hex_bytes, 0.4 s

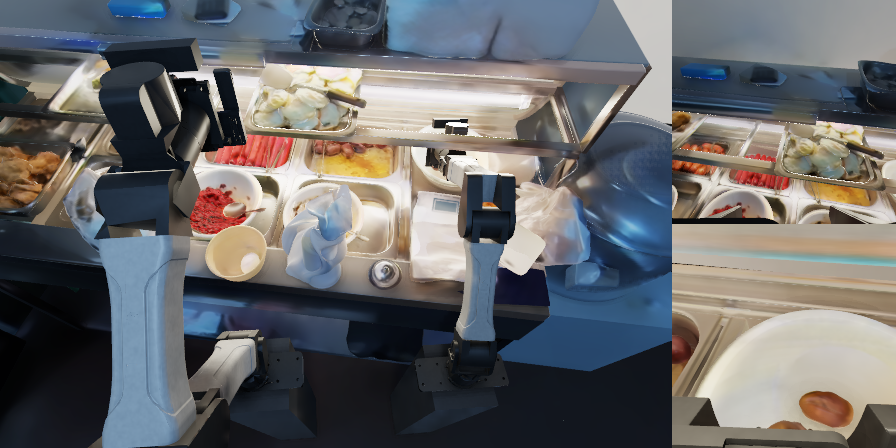R 297 857 810, 0 52 85, 100 1 0, 39. L -197 370 441, -4 21 98, 100 -2 4, 74. Camera 842, -2 83 55, 100 2 0

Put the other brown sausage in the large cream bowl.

8148257F27FD8047FC9E6800800800800800800000
